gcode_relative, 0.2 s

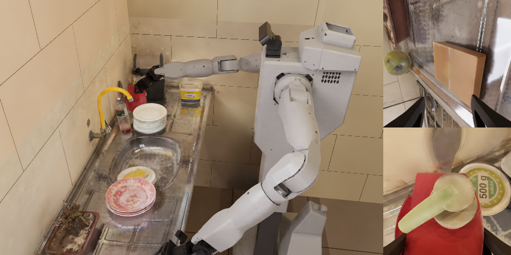R 829 -394 190, 62 -31 -72, -42 -91 2, 67. L 480 709 76, 80 -3 -60, -60 2 -80, 51. Base. Head 0 44. Camera 230 1597 1315, 11 -82 -56, -99 -14 0

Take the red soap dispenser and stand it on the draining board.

T1 G91 G1 X-2.8 Y2.6 Z38.4 A0.0 B-0.4 C0.8 S26.3
T2 G91 G1 X-10.6 Y-2.9 Z16.5 A-0.6 B0.9 C0.1 S90.0
